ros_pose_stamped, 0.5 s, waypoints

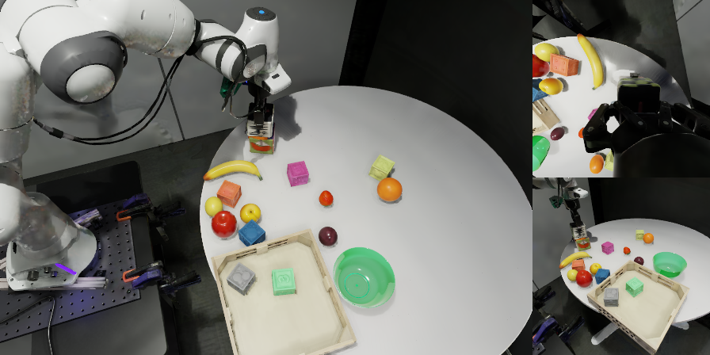R 601 231 130, -2 -1 -100, 40 92 -2, 68. Camera 386 -491 959, 17 52 -84, 95 -30 0
pose: {position: {x: 0.6010, y: 0.2311, z: 0.1304}, orientation: {x: -0.202, y: -0.979, z: 0.007, w: 0.009}}
gripper: {position: 0.0682}

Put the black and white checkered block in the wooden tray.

pose: {position: {x: 0.5984, y: 0.2301, z: 0.1697}, orientation: {x: -0.202, y: -0.979, z: 0.002, w: 0.004}}
gripper: {position: 0.0277}
